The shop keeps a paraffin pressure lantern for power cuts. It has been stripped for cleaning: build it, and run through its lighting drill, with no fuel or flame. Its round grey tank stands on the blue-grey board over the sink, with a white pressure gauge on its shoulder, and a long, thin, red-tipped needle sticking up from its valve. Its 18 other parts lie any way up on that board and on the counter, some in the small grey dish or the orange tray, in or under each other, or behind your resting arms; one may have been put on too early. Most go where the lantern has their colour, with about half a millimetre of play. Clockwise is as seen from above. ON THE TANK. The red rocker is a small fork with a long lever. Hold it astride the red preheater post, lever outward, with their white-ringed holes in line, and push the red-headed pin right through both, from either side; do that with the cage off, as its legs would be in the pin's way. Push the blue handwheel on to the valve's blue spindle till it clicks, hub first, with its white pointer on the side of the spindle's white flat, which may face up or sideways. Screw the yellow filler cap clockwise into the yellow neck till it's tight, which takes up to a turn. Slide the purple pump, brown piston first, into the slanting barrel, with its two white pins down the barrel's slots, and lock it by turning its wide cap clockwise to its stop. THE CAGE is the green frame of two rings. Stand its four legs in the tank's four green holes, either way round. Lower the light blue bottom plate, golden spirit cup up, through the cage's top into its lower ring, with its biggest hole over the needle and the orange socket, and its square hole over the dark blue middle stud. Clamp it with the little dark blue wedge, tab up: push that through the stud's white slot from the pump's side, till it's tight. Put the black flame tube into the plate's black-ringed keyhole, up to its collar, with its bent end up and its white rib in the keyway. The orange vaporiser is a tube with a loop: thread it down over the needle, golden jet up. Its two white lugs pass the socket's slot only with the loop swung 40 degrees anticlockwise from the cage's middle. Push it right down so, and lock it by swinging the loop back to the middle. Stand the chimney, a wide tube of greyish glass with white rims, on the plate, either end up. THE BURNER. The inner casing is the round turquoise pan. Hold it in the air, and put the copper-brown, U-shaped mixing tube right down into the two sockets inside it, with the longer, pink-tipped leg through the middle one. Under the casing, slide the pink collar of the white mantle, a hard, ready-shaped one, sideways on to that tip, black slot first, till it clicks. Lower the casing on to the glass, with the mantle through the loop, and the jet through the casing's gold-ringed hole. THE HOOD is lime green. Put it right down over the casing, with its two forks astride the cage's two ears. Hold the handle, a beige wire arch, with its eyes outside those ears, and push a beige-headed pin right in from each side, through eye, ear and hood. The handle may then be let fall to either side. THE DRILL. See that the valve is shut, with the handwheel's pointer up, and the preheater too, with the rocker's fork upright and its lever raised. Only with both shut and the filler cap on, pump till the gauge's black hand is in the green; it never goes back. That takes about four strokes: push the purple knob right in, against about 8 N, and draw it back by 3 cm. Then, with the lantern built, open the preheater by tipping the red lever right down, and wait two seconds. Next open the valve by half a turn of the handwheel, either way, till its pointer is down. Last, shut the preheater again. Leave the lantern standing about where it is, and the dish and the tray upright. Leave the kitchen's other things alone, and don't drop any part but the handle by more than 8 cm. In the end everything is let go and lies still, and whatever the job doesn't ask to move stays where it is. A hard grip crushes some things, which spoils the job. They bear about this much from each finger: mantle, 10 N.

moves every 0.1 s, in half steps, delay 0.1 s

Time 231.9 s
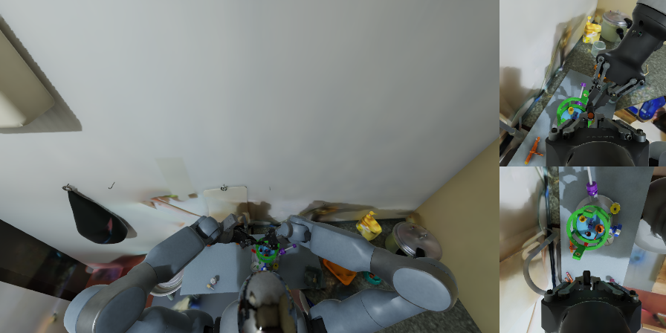C546 R505742344460589520508525403014e596633276 L500732342564575515538486409013e413629263

R499496502
R499496502
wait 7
L499504498
R498500501500500500514 L499504498
R498500501500500500511 L499504498
R500500500500500500508 L499502496
R503506497
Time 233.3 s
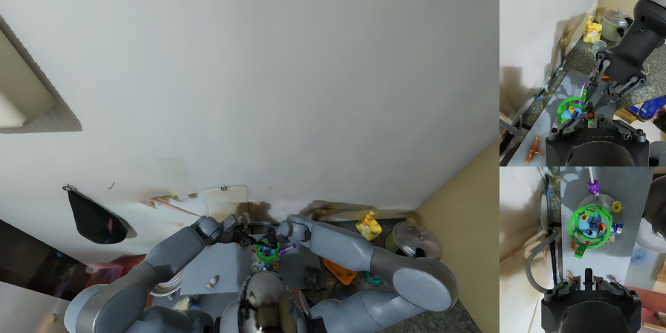C546 R504741345459589520507525404023e596633276 L500732342563576516539486409013e413629263

R503506495
R503506497
R503504497
R515478493
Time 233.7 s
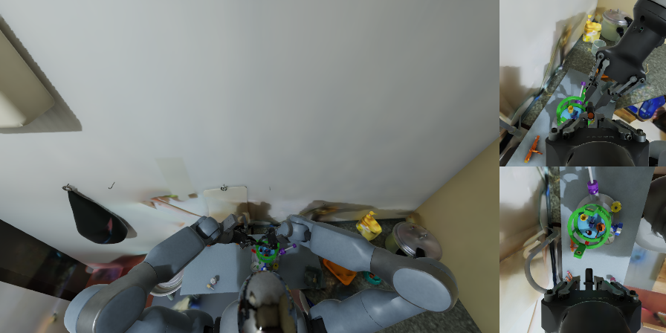C546 R504741344459589520508525404024e596633275 L500733342563576515538486409013e413629263

R526454488
R530456497495510504500 L499498504
R533474505490520509500 L499498504
R532494509483526513510 L502504499504508505490
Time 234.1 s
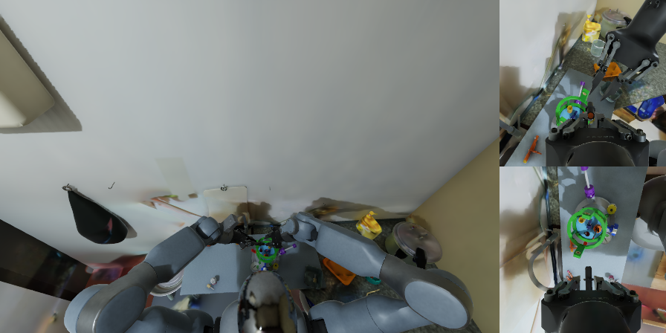C546 R510734343458589519501522402024e601635269 L500733342564576515538486409013e413628264

R530506510481530514510 L505510494506516513490
R531512512479532515507 L509516489508524519490
R529512512480530516500 L509518489508528520490
R529510514480530516500 L511518488509530522490
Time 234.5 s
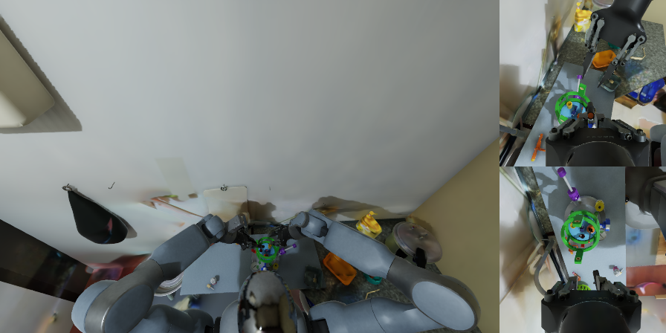C546 R515735345453586517481509402033e605638268 L500735340557582510527494404013e417627265

R531512514479530515500e506504492 L511518488509530522490
R531512514479530515500e499498490 L513518488509530522490e515500529
R532512515481532514500 L511518488509530522490e507504531
R531512514482532516500 L513516488508530520490
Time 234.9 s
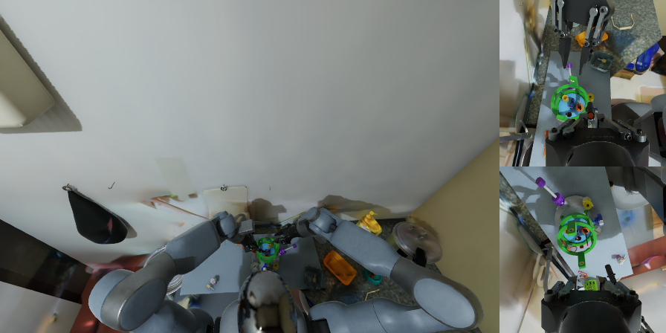C546 R520737348446583516460491409033e608640267 L502740337543590505505503400013e424625269

R531510512480530516500 L512518486508530520490
R529510512480530516500e491492492 L512520486509530522490e517502528
R529510514482532516500e481484493 L511520486509530522490e508506535
R533512511481532514500 L514518485508530520490
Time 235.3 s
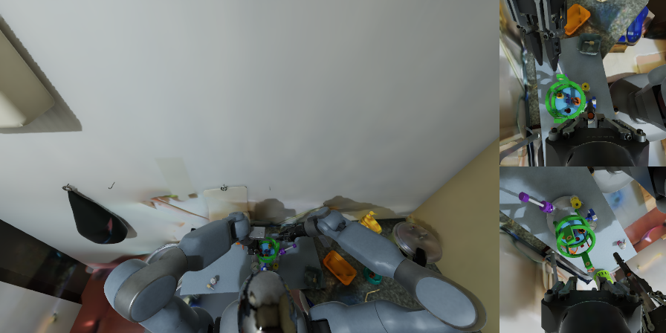C546 R526739351440578518443473422033e610642265 L503744334528596504482509402013e429625274

R531512512479530515500 L512520486509530522490
R531512512479530515500 L511520488509532522490e521506535
R531512514479530515500e486488502 L510518493509530522490e512512547
R531512512480530516500e478482504 L516520506508530520490
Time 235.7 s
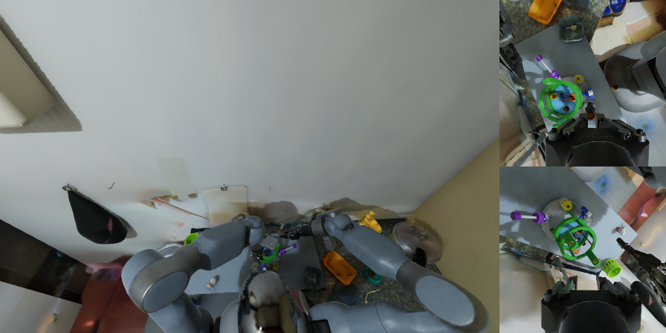C546 R532741353436574521431457442033e609641264 L504748331512599506459511410013e435625279

R531514514479530515500 L515524521509530522490
R531514512479530515500 L513528542508530520490e539522566
R531514512479530515500 L511530557508530520490e529532581
R530514510481530514500e483488507 L515530562506526519490
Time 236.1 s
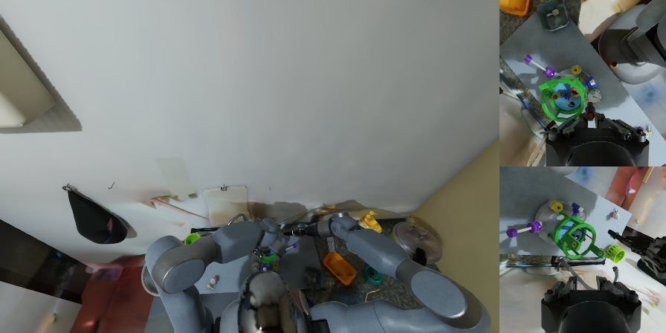C546 R537742357432569525427442464033e607639265 L506753338497599512438508422013e443628289

R528514510481528514500e478484511 L515528564506526519490
R520510504488518510500 L511518549506518513490e498544576
R523510506486520510500 L513532538502514508490e489554583
R524508510481528514500e483490513 L511546543503516510490
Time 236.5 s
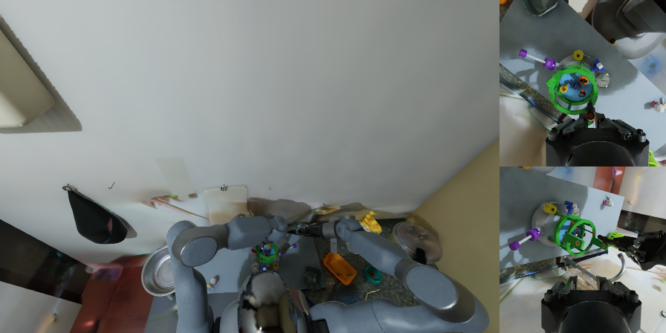C546 R542744359431565531429431487033e604637267 L507759350486597519424502435013e448637306

R530514510479530515500e480488518 L507564525500508506490
R530516510479530515500 L507572504e497562566
R531516512480530516500 L503576497
R530514510479530515500 L502576493
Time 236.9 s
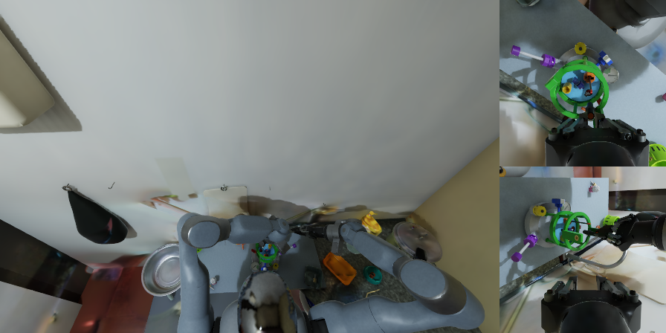C546 R548746362431562537438423512033e602636269 L508772354484597521422501438013e448648318

R530514510479530515500 L499546496
R530514510479530515500 L500518494
R532516509479530515500 Le489516512
R530514510479530515500 Le486518515
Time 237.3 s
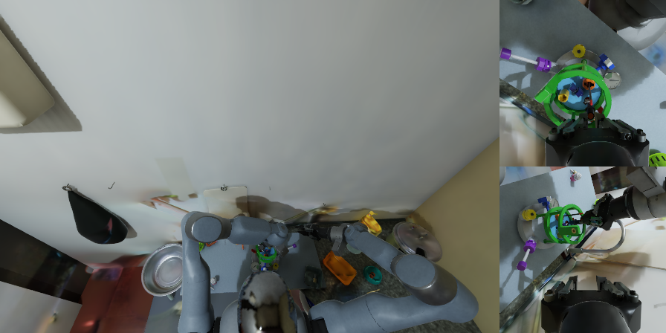C546 R553748364432560543450420533033e600635272 L508778354484597520421500438013e447653323

R530514510480530516500 L503504497
R530514510480530516500
R530516508477528515500
R527518506477526515500e505504509
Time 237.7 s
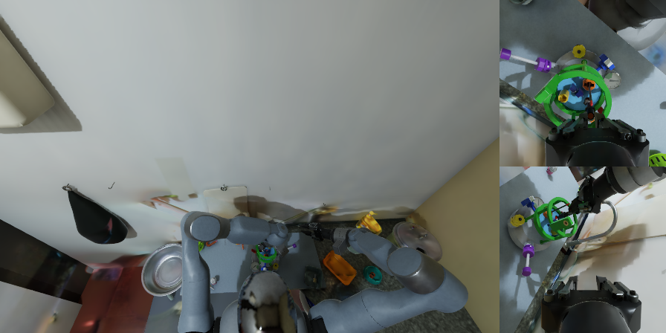C546 R559750367435558549470421554033e597634276 L508778354484597520422500438013e446655324

R523526499473522514500e519514509 Le489516512
R516528491470516517500 Le487516512
R508534485468508518500
R502536480468504518500
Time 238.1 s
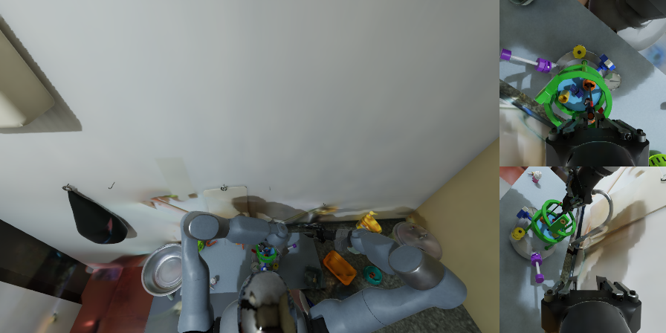C546 R563756366436562545487433573033e602638278 L508778354484597520422500438013e445656326

R499532482470502517500
R498534480468500518500e567568494
R499538477466500519500e559568507
R501538481468502518500
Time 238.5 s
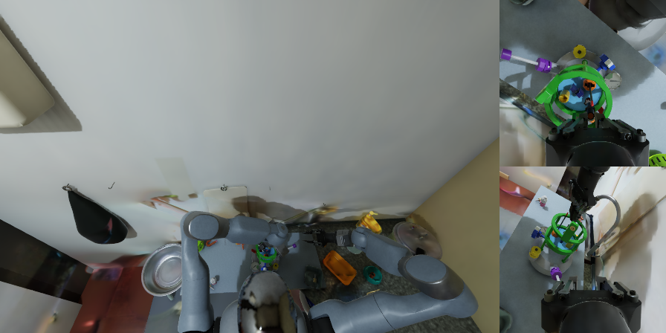C546 R563764360428562529495453588033e617651276 L508778354484597520422500438013e445657326

R502540480467500516500 Le490512509
R501544477465500517500e540568523 Le490512509
R502540480469502516500e547578509
R502532485475502514500
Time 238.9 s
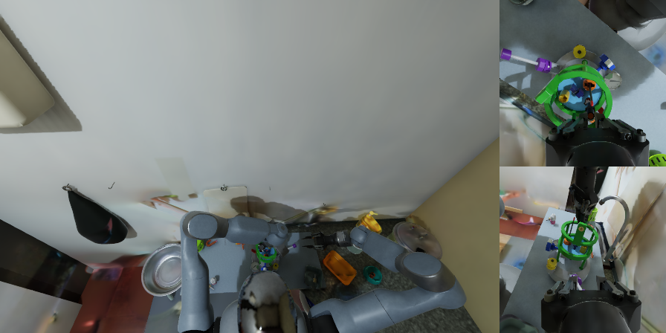C546 R562772355420559514499476597033e624662281 L508778354484597520422500438013e444658327

R501524489480500510500
R503516495489500505500e529552485
R503514495491502505500e536562473
R497510497490502507500
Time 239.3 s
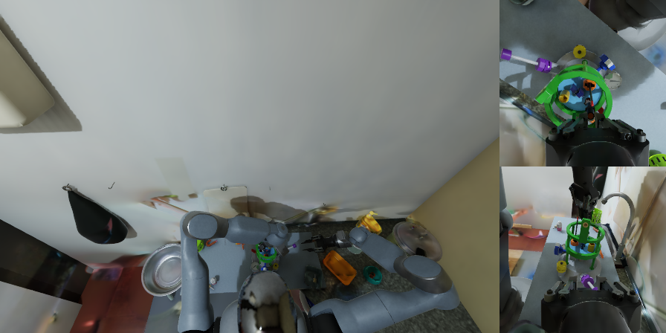C546 R563777352417555507500489599033e630673282 L508778354484597520422500438013e444658327

R499510496489500505500
R501512496491500505500e521548485
R501512496493502504500e524556476 Le492510507
R499508498495502506500 Le492510507
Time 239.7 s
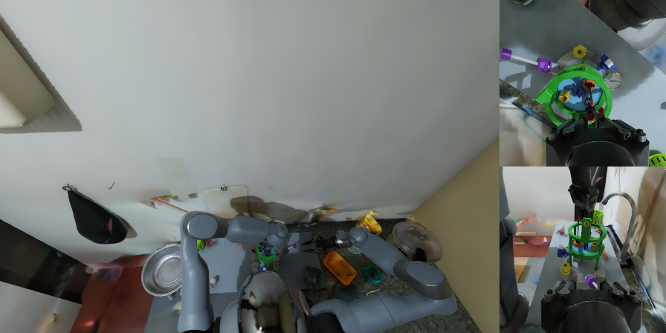C546 R562779351415552503501496600033e633681280 L508778354484597520422500438013e444658327

R499508496493500504500
R501510496493500504500
R501508498e508522493
Re509520487
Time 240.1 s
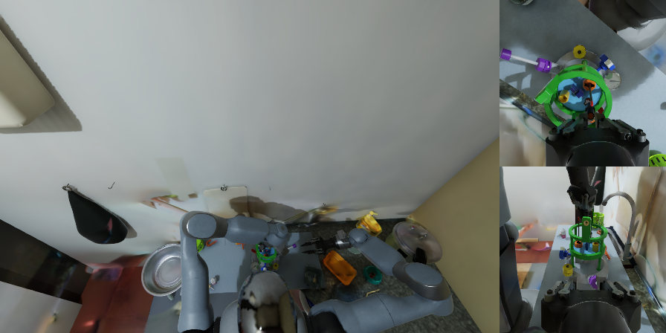C546 R562780350413550501501500600033e635685280 L508778354484597520422500438013e443659328

hold
hold
hold
hold
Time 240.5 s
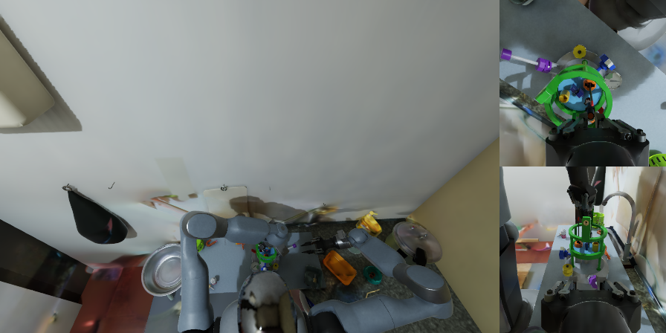C546 R562780350413550501501500600033e635687278 L508778354484597520422500438013e443660328

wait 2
L499502498
L501504498501500498490
L503504497
L503506497501500496490
L501504498
L499502496
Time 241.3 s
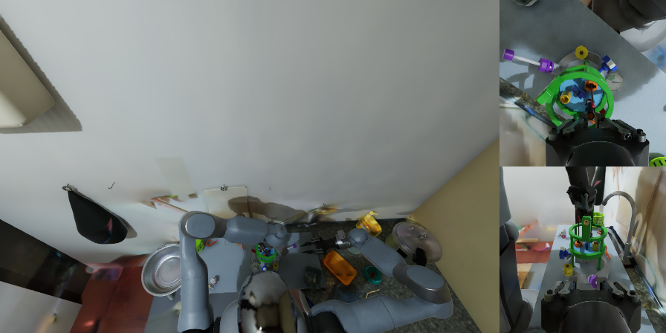C546 R562780350413550501501500600033e635687278 L509779354487597521422502437013e441660328

hold
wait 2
L501504498
L501508498500498500490
L499514498
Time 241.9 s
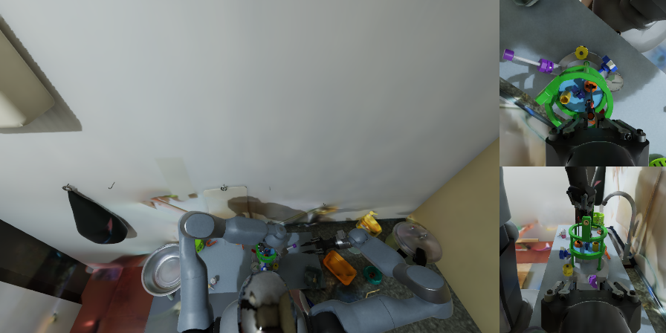C546 R562780350413550501501500600033e635688278 L509779353487597521422503437013e441661328

L499518498
L498520499
L500518500
L500516500
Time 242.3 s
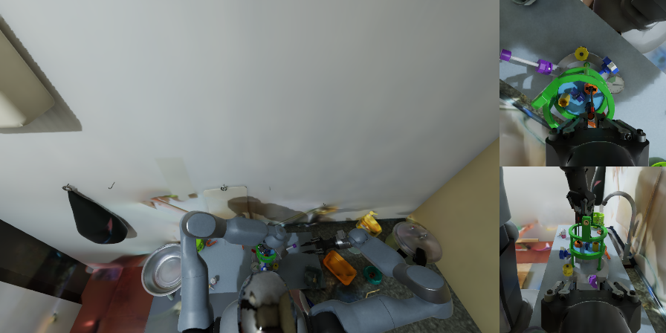C546 R562780350413550501501500600033e635688278 L509782353487597521423503437013e442662330

L498516501
L498518501
L498522501
L496524499
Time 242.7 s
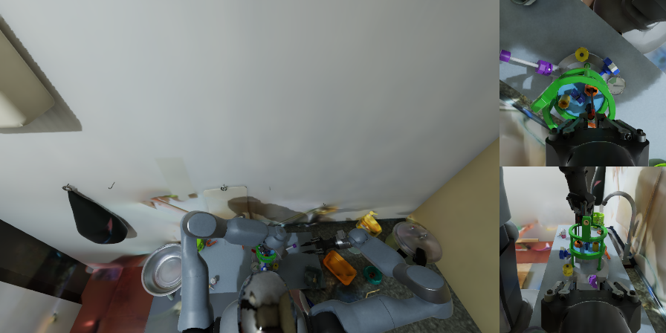C546 R562780350413550501501500600033e635688278 L509783353487597521423503437014e442663330

L494524500
L496514501
L496506501
L496504501
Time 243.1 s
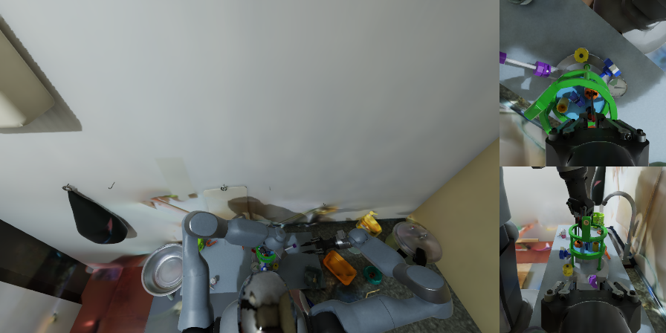C546 R562780350413550501501500600033e635688278 L509786353487597521422503437014e443665331

L496502501
L496502501
L496502501
L496502501
L496502501
L496502501
L496502501
L496502501
L496502501
L496502501
L498500501
hold
L498500501500500500514
L498500501500500500505
hold
L506496498
